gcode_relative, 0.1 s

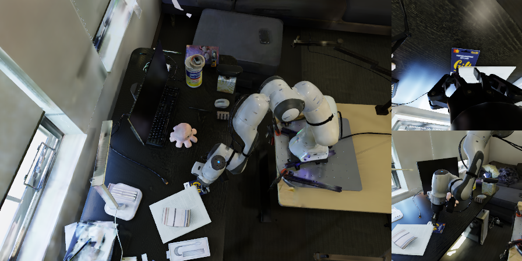R 579 258 58, 24 7 -97, -44 90 -4, 49. Camera 558 627 1514, 4 -44 -90, -100 -6 -1

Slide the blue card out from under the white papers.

G91 G1 X-0.3 Y0.5 Z0.2 A-0.2 B0.1 C0.1 S49.7
